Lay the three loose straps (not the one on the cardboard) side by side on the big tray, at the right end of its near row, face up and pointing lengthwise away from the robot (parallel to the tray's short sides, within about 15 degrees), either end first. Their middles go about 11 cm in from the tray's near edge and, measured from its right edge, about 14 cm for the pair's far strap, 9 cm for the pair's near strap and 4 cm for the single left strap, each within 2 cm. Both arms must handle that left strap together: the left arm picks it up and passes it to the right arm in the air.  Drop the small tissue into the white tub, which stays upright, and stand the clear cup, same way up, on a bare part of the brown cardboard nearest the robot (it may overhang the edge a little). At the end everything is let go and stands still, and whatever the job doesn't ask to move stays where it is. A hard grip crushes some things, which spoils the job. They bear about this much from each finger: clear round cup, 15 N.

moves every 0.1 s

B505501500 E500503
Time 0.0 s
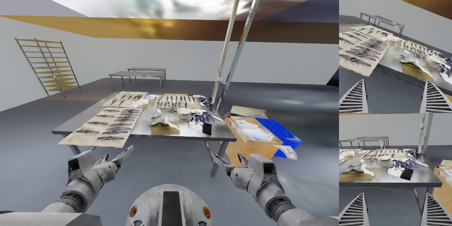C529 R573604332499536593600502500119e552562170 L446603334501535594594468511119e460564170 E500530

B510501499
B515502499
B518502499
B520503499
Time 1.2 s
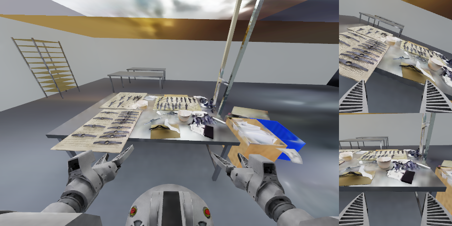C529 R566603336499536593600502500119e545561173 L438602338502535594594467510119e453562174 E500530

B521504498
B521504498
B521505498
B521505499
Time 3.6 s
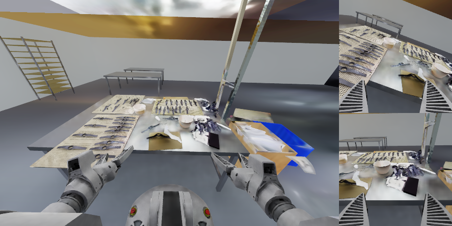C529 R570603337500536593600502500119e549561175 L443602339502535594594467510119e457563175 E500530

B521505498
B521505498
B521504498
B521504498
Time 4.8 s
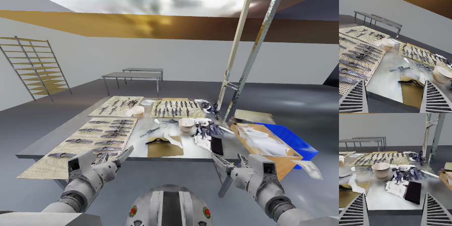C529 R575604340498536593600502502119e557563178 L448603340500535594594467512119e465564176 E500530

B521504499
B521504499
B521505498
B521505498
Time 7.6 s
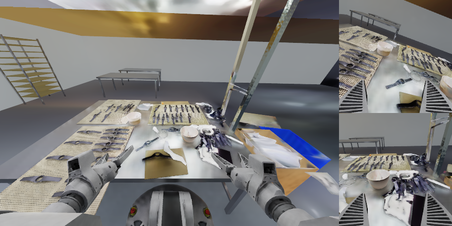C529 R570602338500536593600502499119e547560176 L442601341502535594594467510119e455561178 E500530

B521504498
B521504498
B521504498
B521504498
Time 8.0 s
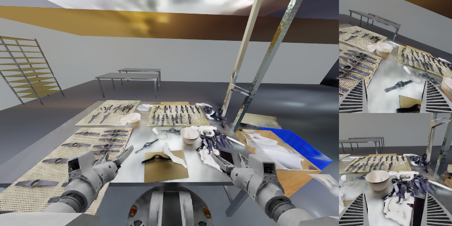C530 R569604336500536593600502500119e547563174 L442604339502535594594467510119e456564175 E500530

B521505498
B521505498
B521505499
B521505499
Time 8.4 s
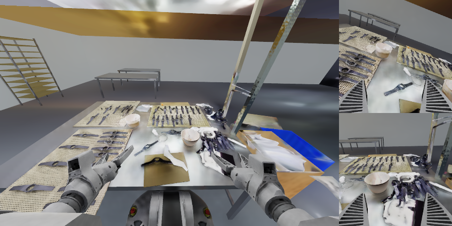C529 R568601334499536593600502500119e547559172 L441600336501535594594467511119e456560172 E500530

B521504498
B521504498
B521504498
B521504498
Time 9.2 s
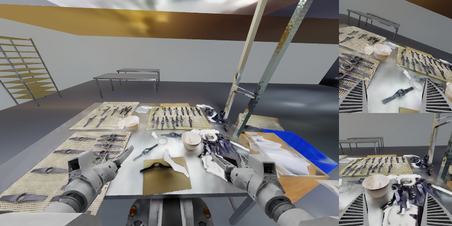C529 R569603335499536593600502500119e549562173 L442603336501535594594467511119e457563173 E500530

hold
hold
hold
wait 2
L504505512498502502500
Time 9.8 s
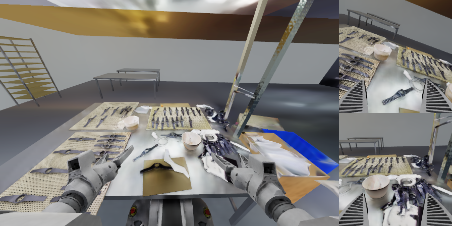C529 R571604336499536593600502501119e551563173 L444605337501535593594468511119e458567176 E500530

L508510524495505504500
L516515543492509507500e455575561
L523519557491512509500e448586595
L532520563491514510500
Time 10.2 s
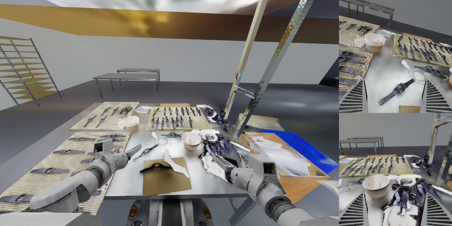C529 R571604336499536593600502501119e551563173 L449613350507547588597476505119e446590195 E500530

L533521564490513510500
L534521561490512510500
L538522559490512510500
L542532558488513512500e438483616
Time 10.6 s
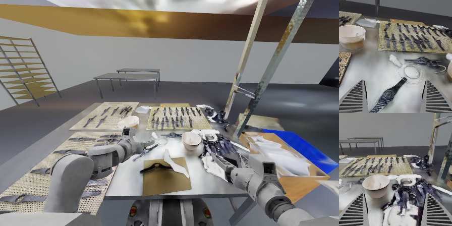C529 R571604336499536593600502501119e551563173 L467624371517560578598486490119e430602238 E500530

L546539563486514514500e456475628
L540537563487512515500e479470622
L530525559491508513500e501469599
L522510542495505507500
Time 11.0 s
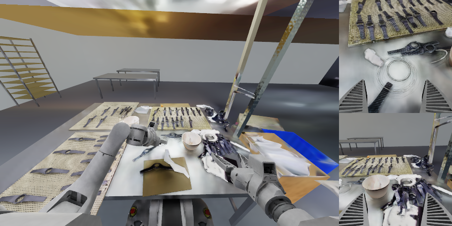C529 R571604336499536593600502501119e551563173 L484639388518575564597499475119e422594274 E500530

L516503527497503503500
L510501513
L504499505e496494507
Le494496502
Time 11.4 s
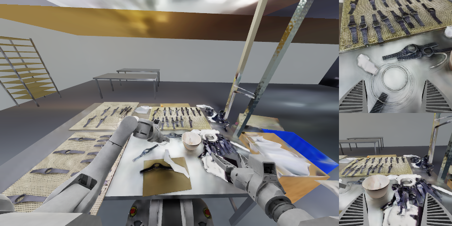C529 R571604336499536593600502501119e551563173 L488640395517577561596501472119e424590284 E500530

L497499502
hold
hold
hold
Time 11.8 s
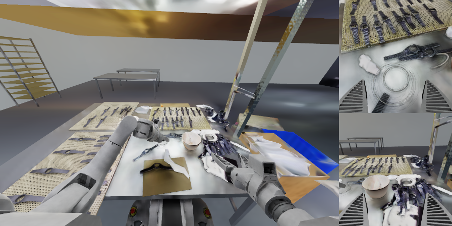C529 R571604336499536593600502501119e551563173 L488640395517577562596501473119e423589285 E500530

hold
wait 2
L500508506
L500517512
L497520514
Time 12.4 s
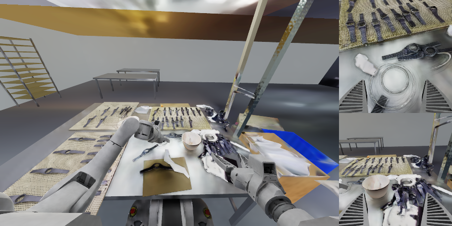C529 R571604336499536593600502501119e551563173 L489645398518577561596500472119e422587286 E500530

L496521513e487488507
L496518508e487489505
L493513506
L497506502501500500495
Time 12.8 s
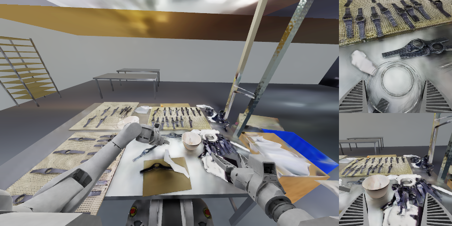C529 R571604336499536593600502501119e551563173 L488651400518577562596500472118e419584287 E500530

L498502501501500500495
L498501500500500500495
L500501500500500500495
L500501500500500501495
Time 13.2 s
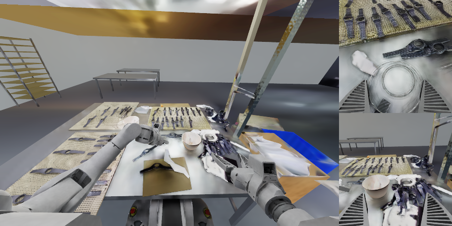C529 R571604336499536593600502501119e551563173 L488651400518576562596500473110e418584287 E500530

hold
hold
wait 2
L499500500500500500495
L500500499500500500495
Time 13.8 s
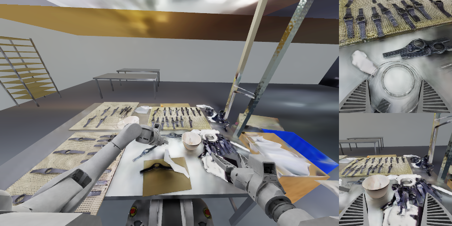C529 R571604336499536593600502501119e551563173 L488652400517576562596500473105e419584287 E500530

L500500500500500500495
hold
hold
hold
L500490499
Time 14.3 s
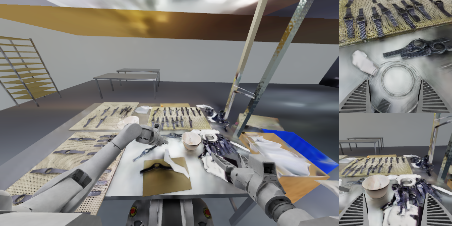C529 R571604336499536593600502501119e551563173 L488652400517576562596500473104e419584287 E500530

L499480498
L500467492
L499459488e495496501
L500467488e492493503
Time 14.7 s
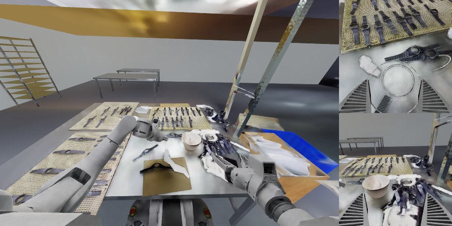C529 R571604336499536593600502501119e551563173 L487639397518577562596500473104e418584287 E500530

L496475494
L497487498
L501496500e496496502
L502498500e496496502
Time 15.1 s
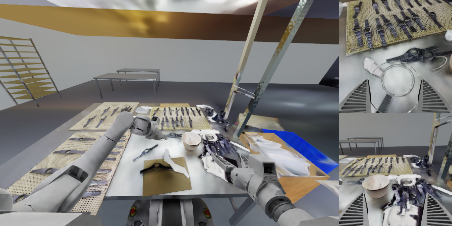C529 R571604336499536593600502501119e551563173 L486635395517577562596501472104e417583288 E500530

L500497502
L500498501
L501498501
hold
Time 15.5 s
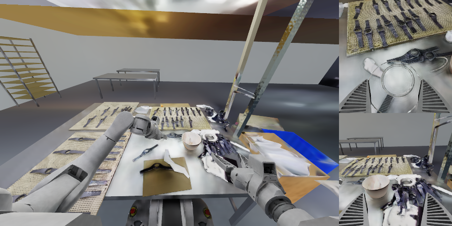C529 R571604336499536593600502501119e551563173 L486634396517577562596501473104e416582288 E500530

hold
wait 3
L500498488
L499496477
L498497458e437442495
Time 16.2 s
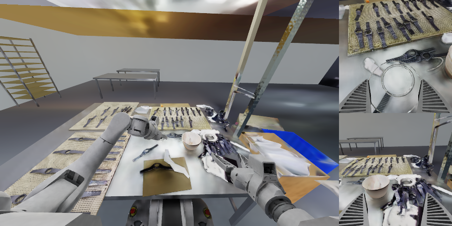C529 R571604336499536593600502501119e551563173 L489632390520575563595499470104e412580285 E500530

L499498442498502501500e416383515
L473496434498500503500e421387501
L456496428498500503500e436415474
L470495426499508502500e453443458
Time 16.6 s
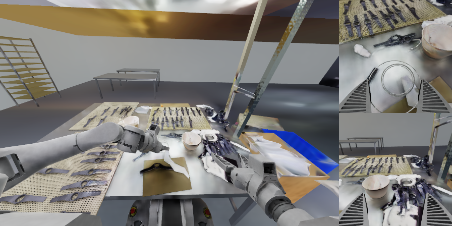C529 R570602336499536593600502500119e549561174 L488628366526576559592499461104e389550286 E500530

L493498431500516502500
L504504432500520502500
L506507431500522502500
L505513433499522502500
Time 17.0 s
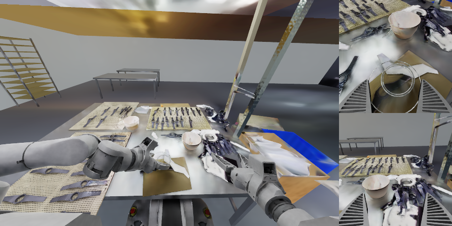C529 R570602336499536593600502500119e549561174 L491627343540576552579500439104e380535273 E500530

L505518436499521501500
L502534458499513501500
L501560459496509501500e500531481
L499553470495503500500
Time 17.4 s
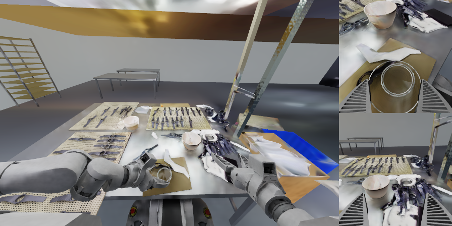C529 R570602336499536593600502500119e549561174 L492639328549575544565502424104e379536265 E500530

L499536483496500500500
L500521494
L500515499
L499510498499500500516e501514492
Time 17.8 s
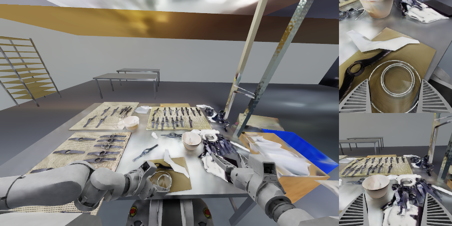C529 R570602336499536593600502500119e549561174 L492647326549576543565501424106e379543263 E500530

L499505498499500500516e500509492
L499507492498500501511
L499504496
L499502499
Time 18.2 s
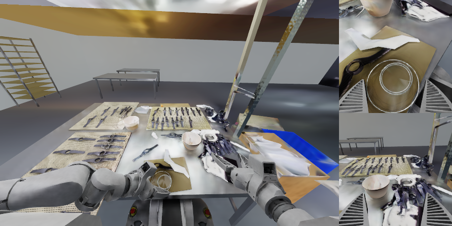C529 R570602336499536593600502500119e549561174 L492648325549577542565500424119e380545261 E500530

hold
hold
hold
hold
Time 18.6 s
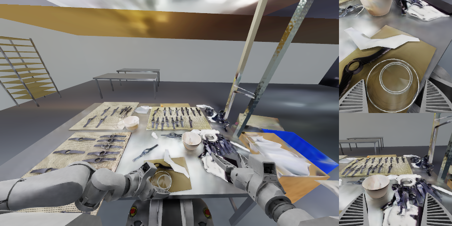C529 R570602336499536593600502500119e549561174 L492648325548577542565500424119e380545261 E500530

hold
hold
L499489500
L499477501
L497461505
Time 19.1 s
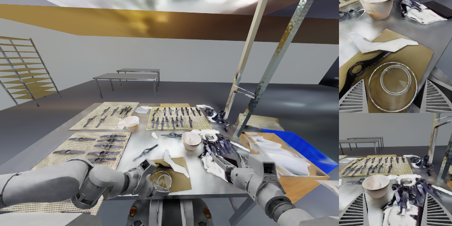C529 R570602336499536593600502500119e549561174 L492642325548577542565500424119e379541262 E500530

L496449511e498457499
L490462534e499497495
L484489542497500501500
L484495559498498500500
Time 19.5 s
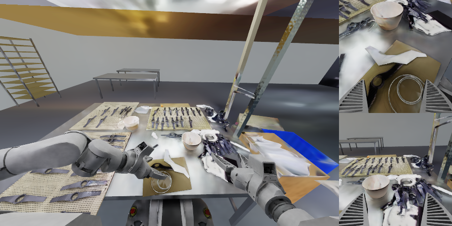C529 R570602336499536593600502500119e549561174 L487631338548578540565499424119e379539263 E500530

L485493570e510540525
L485493573502499501500e513531531
L486497568499498500500
L485494573
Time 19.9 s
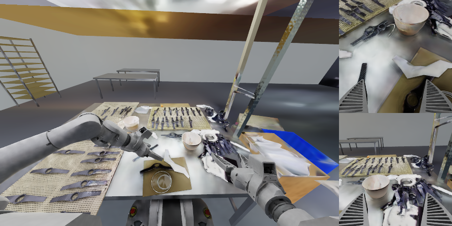C529 R570602336499536593600502500119e549561174 L481632364546579540566499425119e384550275 E500530

L484496572501499500500
L484498570501499501500
L484498571
L486500570501498500500
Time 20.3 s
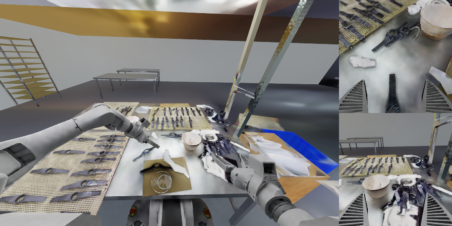C529 R570602336499536593600502500119e549561174 L473636390544581539567500426119e391549290 E500530

L487501570
L489502565
L489503560501499500500
L494500544
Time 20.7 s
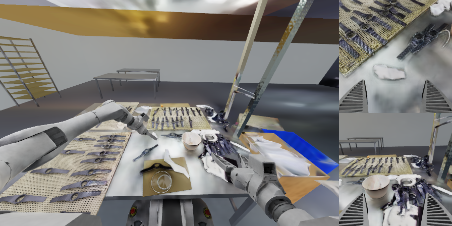C529 R570602336499536593600502500119e549561174 L467641412542582540569500427119e401547304 E500530

L499497531
L501497516
L501497506
L502497502
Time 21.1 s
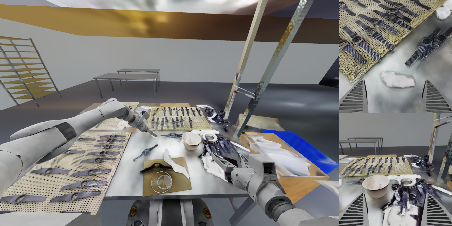C529 R570602336499536593600502500119e549561174 L467640418542581540569500427119e405546308 E500530

L501498501
L501499501
hold
hold
hold
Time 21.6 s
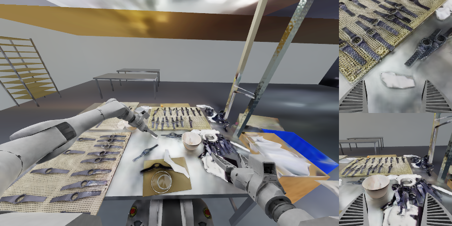C529 R570602336499536593600502500119e549561174 L467640418543581540569500427119e406546308 E500530

hold
L508508505500499500500
L516516509500498500500
L516520507
L511521504
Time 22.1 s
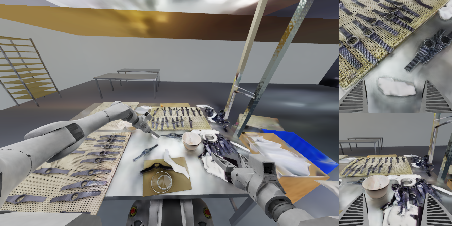C529 R570602336499536593600502500119e549561174 L472645421542581541570501428119e410548311 E500530

L504518501
L502512499
L500507499500499500495
L499504499500499500495
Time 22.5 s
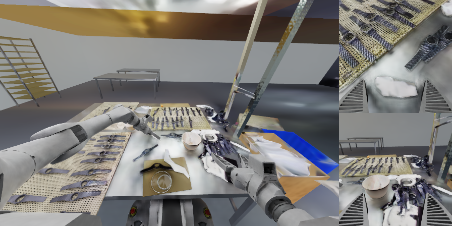C529 R570602336499536593600502500119e549561174 L472649421542581542570501428117e412549311 E500530

L500502499500500500493
L500501499500500500493
L500501499500500500493
L500501499499500500493
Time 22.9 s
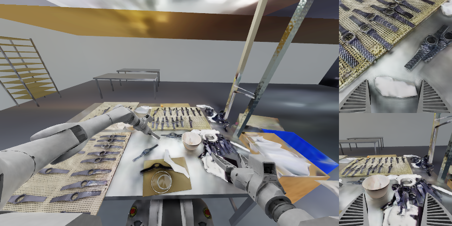C529 R570602336499536593600502500119e549561174 L472650421542581542570501428104e412550311 E500530

L500501499499500500493
L500500500500500500493
L500500500500500500493
L500500500500500500493
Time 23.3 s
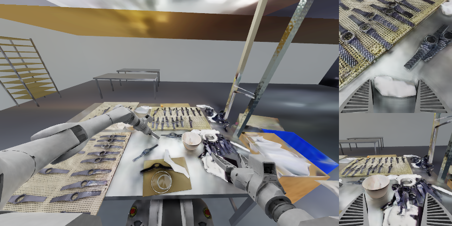C529 R570602336499536593600502500119e549561174 L472650421542581541570500428092e412550311 E500530

L500500500500500500493
L500500500500500500493
L500500500500500500493
L500500500500500500493
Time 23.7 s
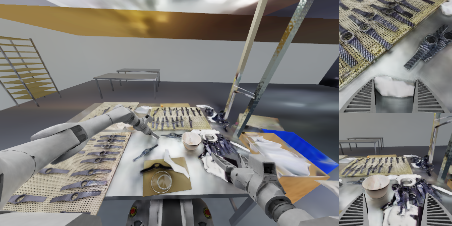C529 R570602336499536593600502500119e549561174 L473650421542581541570500428082e412550311 E500530

L499500500500500500493
L499500501500499500493
L499500501500499500493
L500501499500500500493
